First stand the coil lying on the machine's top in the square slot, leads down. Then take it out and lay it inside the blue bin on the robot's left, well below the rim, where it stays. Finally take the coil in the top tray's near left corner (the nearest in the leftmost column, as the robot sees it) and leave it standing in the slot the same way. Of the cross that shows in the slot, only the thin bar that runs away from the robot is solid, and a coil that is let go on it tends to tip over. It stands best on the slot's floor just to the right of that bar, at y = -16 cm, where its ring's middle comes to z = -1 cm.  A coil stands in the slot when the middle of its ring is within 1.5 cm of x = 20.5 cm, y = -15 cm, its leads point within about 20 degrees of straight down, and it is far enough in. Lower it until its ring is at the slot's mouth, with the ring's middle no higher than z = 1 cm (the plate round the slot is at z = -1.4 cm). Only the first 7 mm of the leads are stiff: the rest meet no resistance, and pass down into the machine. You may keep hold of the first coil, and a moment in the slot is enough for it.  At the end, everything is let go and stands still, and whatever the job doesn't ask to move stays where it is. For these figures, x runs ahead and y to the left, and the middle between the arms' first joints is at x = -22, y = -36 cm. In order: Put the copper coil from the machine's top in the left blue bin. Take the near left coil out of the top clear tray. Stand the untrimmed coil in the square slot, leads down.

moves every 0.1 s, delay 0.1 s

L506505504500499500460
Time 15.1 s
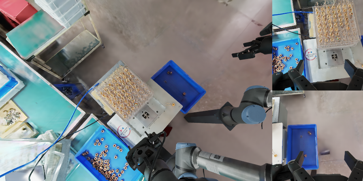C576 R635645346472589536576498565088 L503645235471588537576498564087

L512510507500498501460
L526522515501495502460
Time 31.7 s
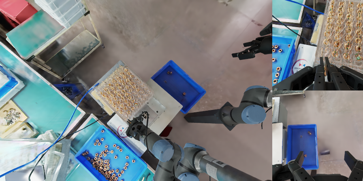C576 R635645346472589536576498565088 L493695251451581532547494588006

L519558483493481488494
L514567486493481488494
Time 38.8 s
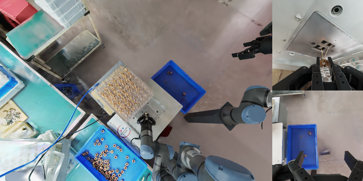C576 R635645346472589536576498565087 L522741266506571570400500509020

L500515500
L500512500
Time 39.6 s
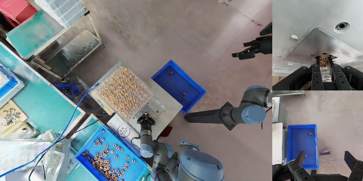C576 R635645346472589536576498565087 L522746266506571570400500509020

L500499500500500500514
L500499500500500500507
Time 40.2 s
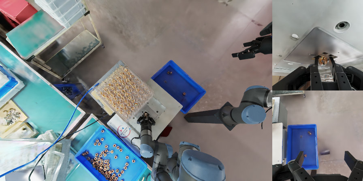C576 R635645346472589536576498565087 L522746266506571570400500509027

L499491491
L499488488
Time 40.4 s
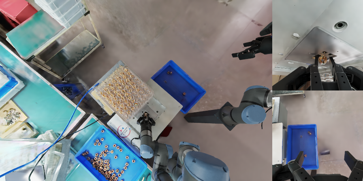C576 R635645346472589536576498565087 L522744264506571570400500509027

L500482485500500500518
L500479482500500500518
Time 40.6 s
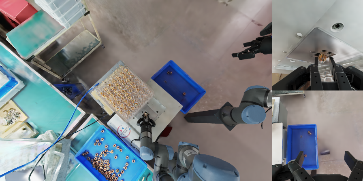C576 R635645346472589536576498565087 L522740261507571570400500509034

L501474479500500500517
L502472477
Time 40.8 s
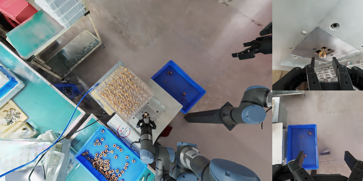C576 R635645346472589536576498565087 L522736257507571570400501509045

L502470476
L502470477
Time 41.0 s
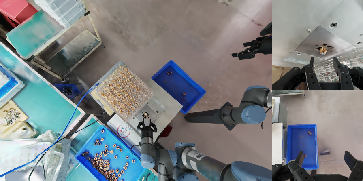C576 R635645346472589536576498565087 L523732254507571570400501509045

L500475482
L500482487
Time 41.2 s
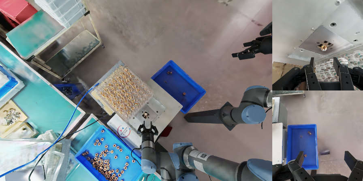C576 R635645346472589536576498565087 L523727250507571570400501509045

L499492493
L499496497
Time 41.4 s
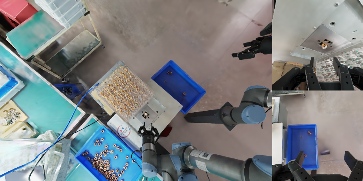C576 R635645346472589536576498565087 L523725249507571570400501509045

hold
hold
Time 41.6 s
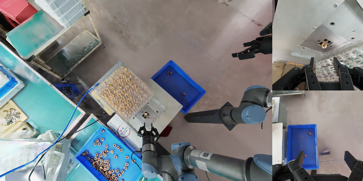C576 R635645346472589536576498565087 L523725249507571570400501509045

hold
hold
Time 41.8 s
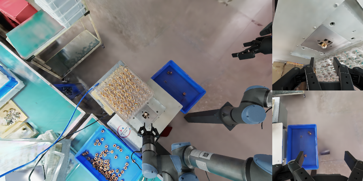C576 R635645346472589536576498565087 L523725249507571570400501509045

hold
hold
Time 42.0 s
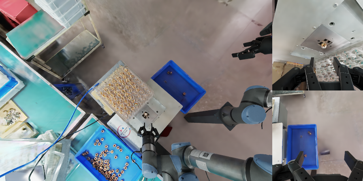C576 R635645346472589536576498565087 L523725249506571570400500509045

hold
hold
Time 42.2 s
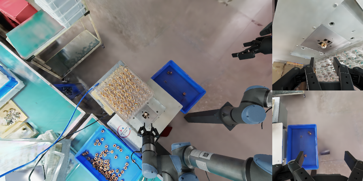C576 R635645346472589536576498565087 L523724249506571570400500509045

hold
hold
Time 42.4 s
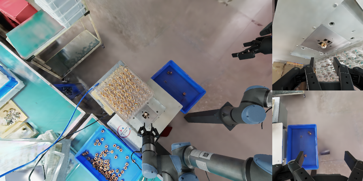C576 R635645346472589536576498565087 L523724249506571570400500509045

hold
hold
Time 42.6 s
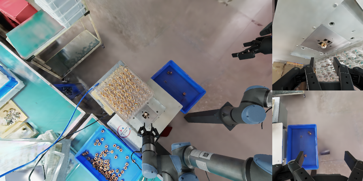C576 R635645346472589536576498565087 L523724249506571570400500509045

done
